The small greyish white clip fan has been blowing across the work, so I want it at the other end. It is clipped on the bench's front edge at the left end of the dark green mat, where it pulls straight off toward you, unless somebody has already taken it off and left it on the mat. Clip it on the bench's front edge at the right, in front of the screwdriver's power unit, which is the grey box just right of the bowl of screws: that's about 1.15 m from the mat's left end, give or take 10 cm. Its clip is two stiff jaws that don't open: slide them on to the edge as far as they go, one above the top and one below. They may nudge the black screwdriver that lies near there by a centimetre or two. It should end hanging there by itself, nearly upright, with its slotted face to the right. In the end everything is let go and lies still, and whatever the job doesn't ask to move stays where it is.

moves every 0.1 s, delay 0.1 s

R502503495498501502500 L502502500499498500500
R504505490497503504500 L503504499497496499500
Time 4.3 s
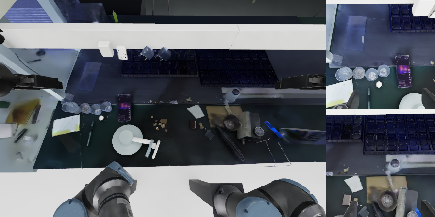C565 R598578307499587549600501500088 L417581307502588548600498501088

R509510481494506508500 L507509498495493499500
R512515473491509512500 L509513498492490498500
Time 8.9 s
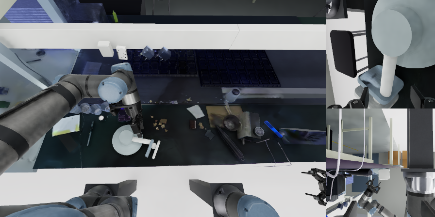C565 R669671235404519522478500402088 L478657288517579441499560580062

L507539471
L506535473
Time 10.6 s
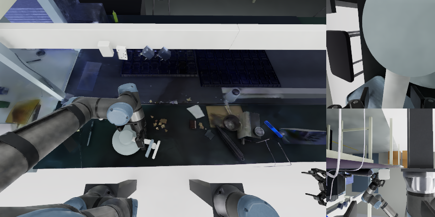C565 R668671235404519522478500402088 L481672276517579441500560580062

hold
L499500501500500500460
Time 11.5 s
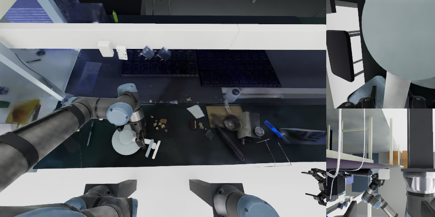C565 R668671235404519522478500402088 L481672276517579441500560580040

L500496500
L500492500
L500484500
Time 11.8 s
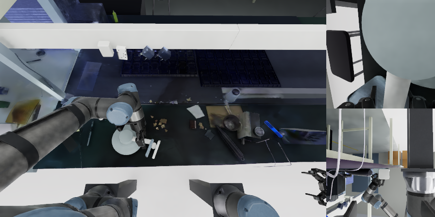C565 R668671235404519522478500402088 L480672277517579441500560580040

L500478500
L500475500
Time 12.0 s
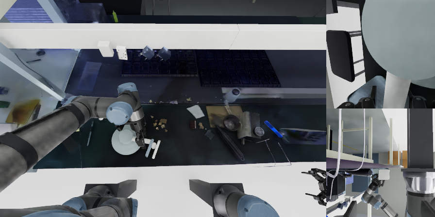C565 R668671235404519522478500402088 L480670277517579441500560580040

L500474500
L500480500
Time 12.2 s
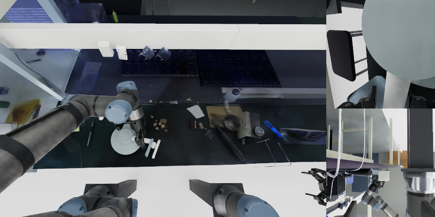C565 R669671235404519522478500402088 L480667277517579441500560580040

L500486500
L500492500
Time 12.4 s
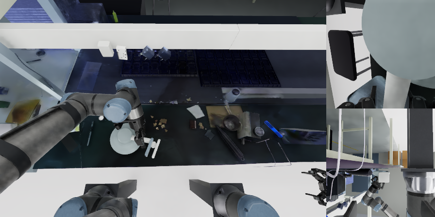C565 R669671235404519522478500402088 L480665277517579441500560580040

L500495500
L500498500
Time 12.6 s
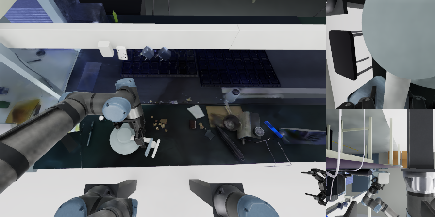C565 R669671235404519522478500402088 L480664277517579441500560580040

hold
hold
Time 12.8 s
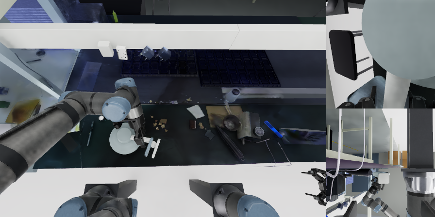C565 R669671235404519522478500402088 L480663277517579441500560580040

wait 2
L500498500501502500490
L499494500502505501490
L498490501505511502490
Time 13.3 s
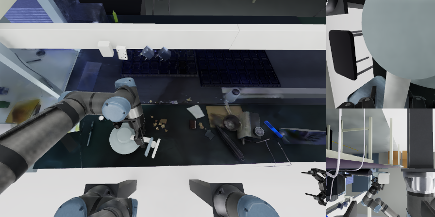C565 R669671235404519522478500402088 L480663277516579441500559580040

L498486502507516503490
L498483505510523504490
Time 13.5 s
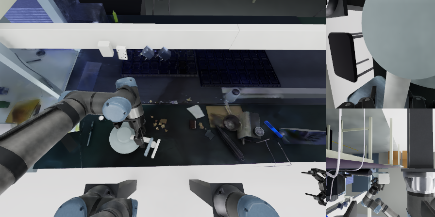C565 R669671235404519522478500402088 L480662277514580442503558581040

L498481507513529505490
L500479512516534506490
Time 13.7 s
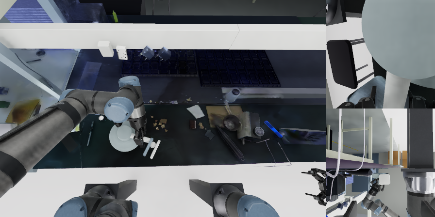C565 R669671235404519522478500402088 L480660277508583444509555583040

L502478516518537506490
L507478522521539506490
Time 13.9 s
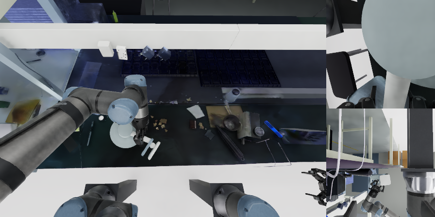C565 R669671235404519522478500402088 L480658278498586449519550584040

L511478526522540506490
L518479532525539506490
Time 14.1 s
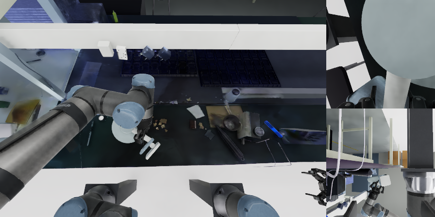C565 R669671235404519522478500402088 L480656280488590457532544584040

L523481536527538505490
L531484541530536503490
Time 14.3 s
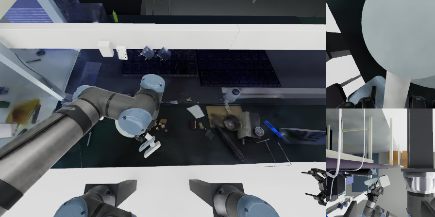C565 R669671235404519522478500402088 L482653284480593469544537582040

L538487544533534501490
L544491545535531499490
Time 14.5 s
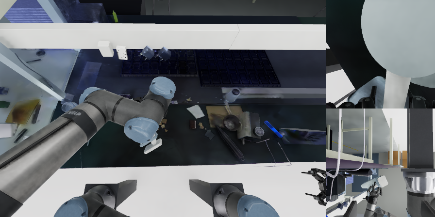C565 R669671235404519522478500402088 L485651289475596484556528578040

L549494545536530497490
L552495542538528496490
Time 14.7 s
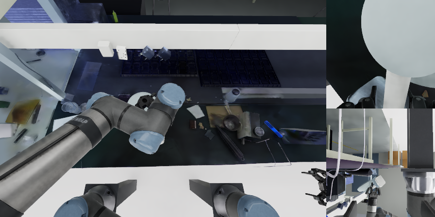C565 R669671235404519522478500402088 L490650295474597502567517573040

L554496539538527495490
L552496531539527495490
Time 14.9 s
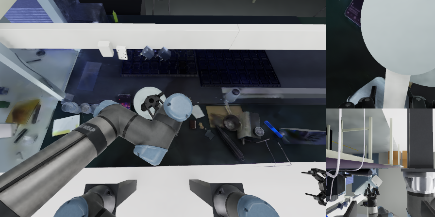C565 R669671235404519522478500402088 L496650300477595520575504566040

L550495524539526496490
L545492513539526498490
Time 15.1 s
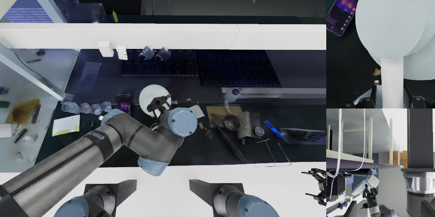C565 R669671235404519522478500402088 L503650305482591537582493556038

L540490504539526501464
L533487491539526503467
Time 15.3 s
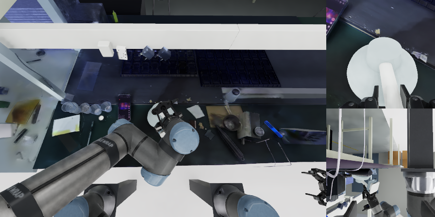C565 R669671235404519522478500402088 L509649307489584554588483545032

L527486480539526506471
L500500500500500500475
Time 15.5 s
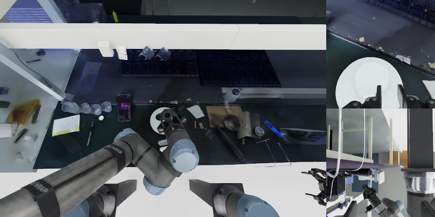C565 R669671235404519522478500402088 L514647307496571571593477528022

L500500500500500500479
L495503505492495499485
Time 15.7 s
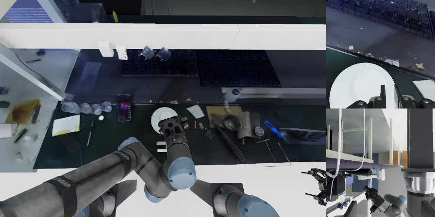C565 R669671235404519522478500402088 L516646306499565576595477521009

L494503506491494498500
L496501504494496498500
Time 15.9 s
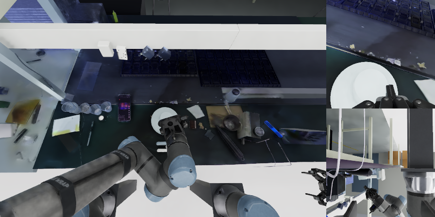C565 R669671235404519522478500402088 L515647306498568574594477524000

L498500502497497499500
hold
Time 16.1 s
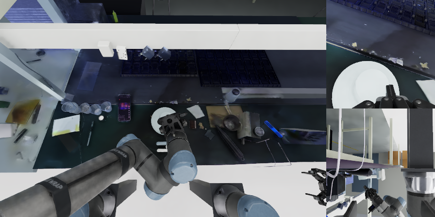C565 R669671235404519522478500402088 L515647307497570571594477527000

hold
hold
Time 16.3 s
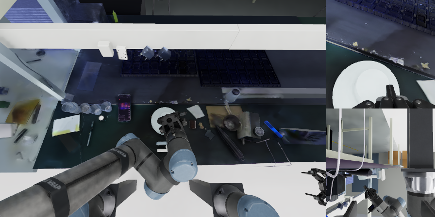C565 R669671235404519522478500402088 L514647307496570571593477528000

hold
hold
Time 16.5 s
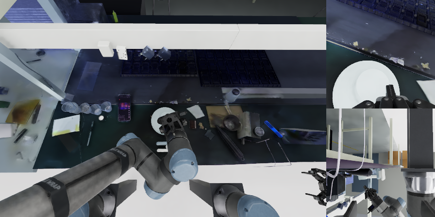C565 R669671235404519522478500402088 L514647307496571571593477528000

hold
L502498499497502500540
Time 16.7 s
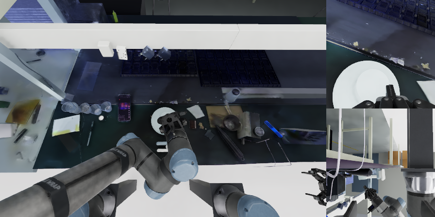C565 R669671235404519522478500402088 L514647307496571571593477529000

L504495499494503500540
L505490497488506499540
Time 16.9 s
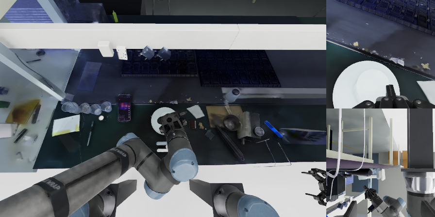C565 R669671235404519522478500402088 L514647307496571570593477528000

L506486496484508498540
L503484491477512496540
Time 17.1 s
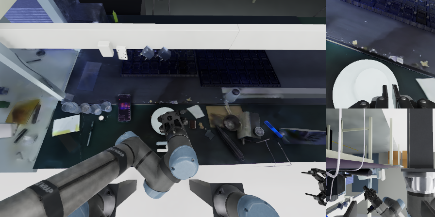C565 R669671235404519522478500402088 L515645307498575566594478527024

L501484486473515494540
L496490483469519491527
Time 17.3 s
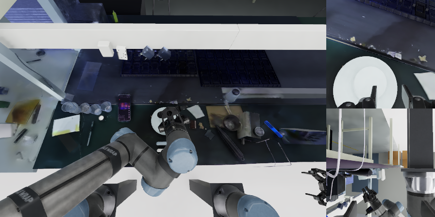C565 R669671235404519522478500402088 L516644306502581559595480525041

L492496482467523488525
L486505484467527486519
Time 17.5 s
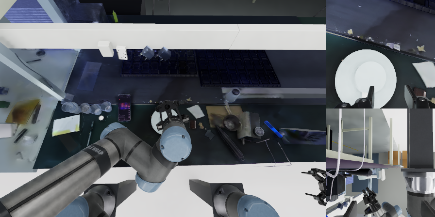C565 R669671235404519522478500402088 L515643304508586550596480521053

L482511487467529485506
L477515489468531485500
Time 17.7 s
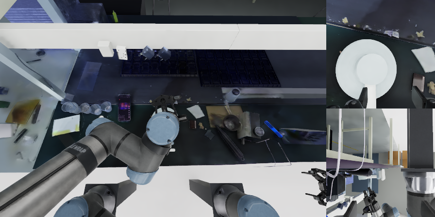C565 R669671235404519522478500402088 L514643302517592536596477514065

L474517491469531485500
L472515490470530484500
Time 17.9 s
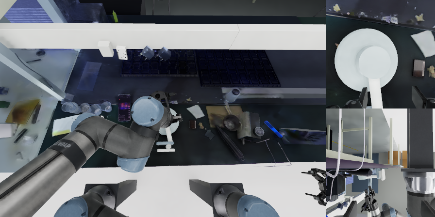C565 R669671235404519522478500402088 L511646301525595520596473505066

L472513489472528483500
L476510488474525482500
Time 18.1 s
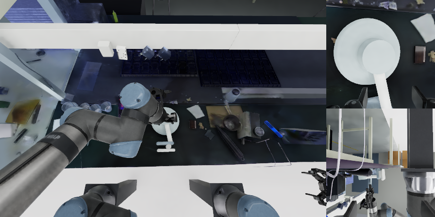C565 R669671235404519522478500402088 L507648299534594500594466495066

L480507487477521482500
L487508486481517482500
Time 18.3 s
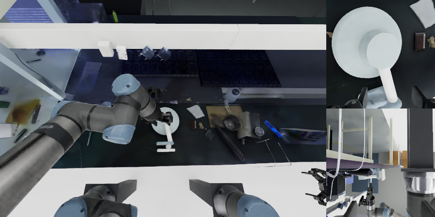C565 R669671235404519522478500402088 L504649298540591486590459489066

L492510485484514484500
L498513486488510487500
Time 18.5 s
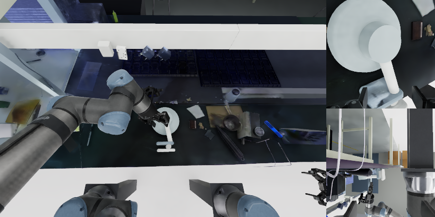C565 R669671235404519522478500402088 L502650297544587478587453487066

L503515486492507490500
L504513490495504494500
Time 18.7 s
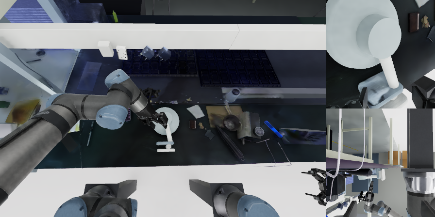C565 R669671235404519522478500402088 L502651295547583471584447486066

L504509493497502496500
L503507495
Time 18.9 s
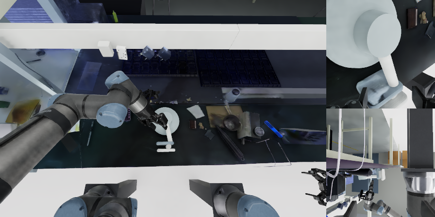C565 R669671235404519522478500402088 L502653293550581468582444485066

L502504497
L501503498
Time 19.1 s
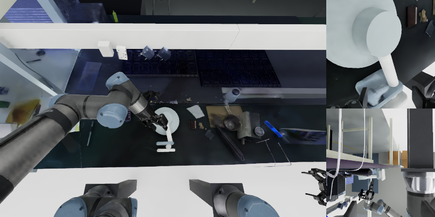C565 R669671235404519522478500402088 L503654293550580468581443485066

L501502499
hold
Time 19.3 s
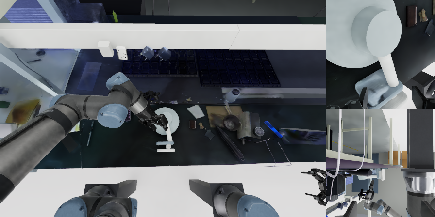C565 R669671235404519522478500402088 L503654293550580467581443485066

hold
hold
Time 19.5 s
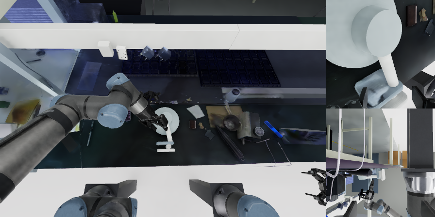C565 R669671235404519522478500402088 L503654293550580467581443485066

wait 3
L503505498
L507511495
L514523490500500501500
L521532486
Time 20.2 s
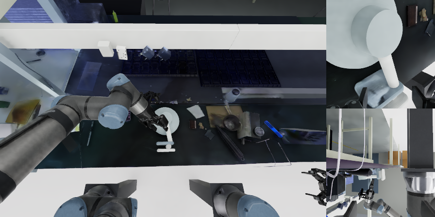C565 R669671235404519522478500402088 L504655292550580467581443485066

L524538484500500502500
L525540483
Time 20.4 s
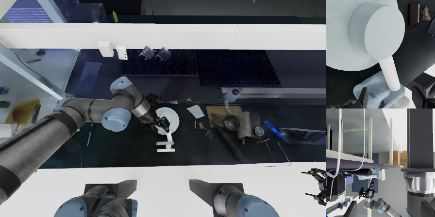C565 R669671235404519522478500402088 L507660290550580467581443485066

L523536484
L520532485
